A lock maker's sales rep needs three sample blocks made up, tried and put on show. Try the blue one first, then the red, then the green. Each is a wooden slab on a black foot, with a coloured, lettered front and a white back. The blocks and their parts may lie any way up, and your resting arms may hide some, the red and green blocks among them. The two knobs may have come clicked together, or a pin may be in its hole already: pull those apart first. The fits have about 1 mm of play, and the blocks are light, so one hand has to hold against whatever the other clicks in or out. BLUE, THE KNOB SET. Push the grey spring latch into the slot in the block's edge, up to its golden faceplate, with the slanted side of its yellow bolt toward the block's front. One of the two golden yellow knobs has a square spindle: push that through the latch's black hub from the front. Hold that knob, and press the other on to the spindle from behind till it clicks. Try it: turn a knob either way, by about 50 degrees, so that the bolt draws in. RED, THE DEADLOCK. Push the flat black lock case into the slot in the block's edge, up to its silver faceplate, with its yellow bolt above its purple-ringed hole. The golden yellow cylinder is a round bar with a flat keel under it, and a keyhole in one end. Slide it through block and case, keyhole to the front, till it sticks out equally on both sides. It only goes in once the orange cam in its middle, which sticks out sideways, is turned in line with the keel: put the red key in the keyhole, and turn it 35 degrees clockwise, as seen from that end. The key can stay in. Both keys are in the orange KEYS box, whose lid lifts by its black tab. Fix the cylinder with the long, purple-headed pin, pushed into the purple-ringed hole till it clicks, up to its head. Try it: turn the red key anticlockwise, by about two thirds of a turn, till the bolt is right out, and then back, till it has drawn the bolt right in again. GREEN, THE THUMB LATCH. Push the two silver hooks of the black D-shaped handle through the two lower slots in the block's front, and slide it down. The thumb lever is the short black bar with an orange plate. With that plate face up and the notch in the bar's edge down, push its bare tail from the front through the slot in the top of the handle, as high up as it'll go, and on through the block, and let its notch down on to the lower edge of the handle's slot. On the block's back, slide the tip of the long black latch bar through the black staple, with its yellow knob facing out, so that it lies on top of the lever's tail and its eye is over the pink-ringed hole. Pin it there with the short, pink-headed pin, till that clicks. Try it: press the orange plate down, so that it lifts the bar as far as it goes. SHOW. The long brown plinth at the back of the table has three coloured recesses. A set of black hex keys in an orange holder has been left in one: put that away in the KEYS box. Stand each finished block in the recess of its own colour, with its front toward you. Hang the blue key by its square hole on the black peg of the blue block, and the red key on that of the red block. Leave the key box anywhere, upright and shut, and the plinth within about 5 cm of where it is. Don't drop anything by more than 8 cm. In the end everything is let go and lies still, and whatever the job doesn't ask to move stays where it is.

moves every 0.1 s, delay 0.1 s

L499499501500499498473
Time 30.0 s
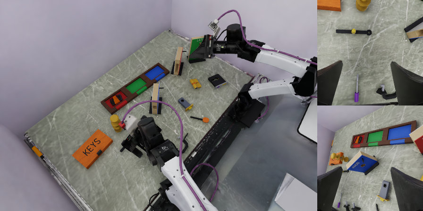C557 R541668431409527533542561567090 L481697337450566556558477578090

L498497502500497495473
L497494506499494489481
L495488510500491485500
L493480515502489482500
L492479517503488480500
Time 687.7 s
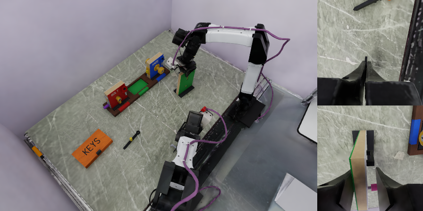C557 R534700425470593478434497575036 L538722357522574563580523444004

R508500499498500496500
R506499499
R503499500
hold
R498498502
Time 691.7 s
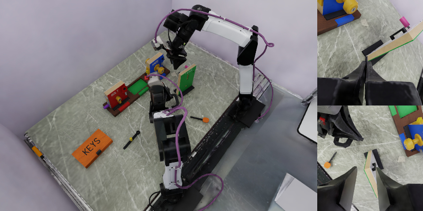C557 R517674415456587478466506594036 L510704409514526595585447502004

R485520487489516495500 L466498510510497483497
R486521488489515495500 L468497509510498484497
R486526487488517493500 L465499505510498484497
R486528487487518492500 L465500502511499484497
R487526487489515493500 L473499501510500487497
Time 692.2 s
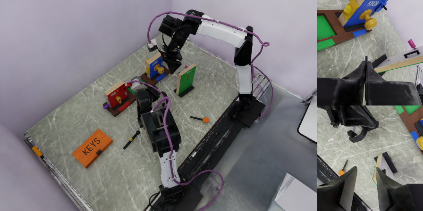C557 R513680413457587476484519597036 L494706412509516598573432504004

R487528486488517492500 L479500499508501489497
R486529485487518491500 L486498499507502491497
R485531483486520490500 L494496500506503494497
R485534483486521489500 L500498500504503496497
R487533483486521489500 L501501499502503498497
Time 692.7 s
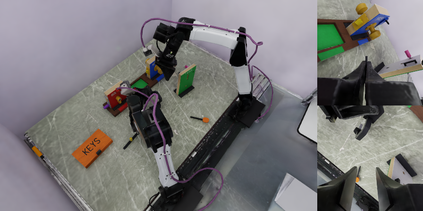C557 R509688409461587471506534594036 L485706412507507600564423501004

R488530483487520490500 L503502499501502499497
R488528484488519491500 L502504499
R489527484489519491500 L502505499
R491522487492514493500 L501505499
R493521488492512493500 L501506499
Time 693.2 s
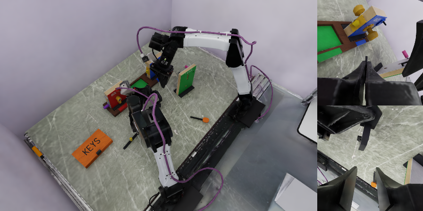C557 R506697405464587468531544584036 L486705412508505600564423498004

R493519489493511493500 L500504499
R494520489493511493500
R496520490494510493500
R497519490495509493500
R497518490495508494500
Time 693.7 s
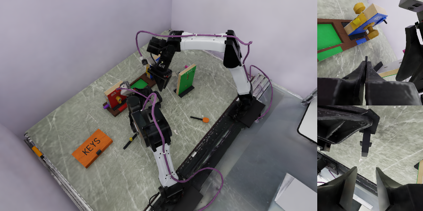C557 R503701403465587466543548576036 L486706412509505599563423498004

R497517490496507494500
R498518491496507494500
R499517491496506494500
R500515492497504496500
R501513493498503496500
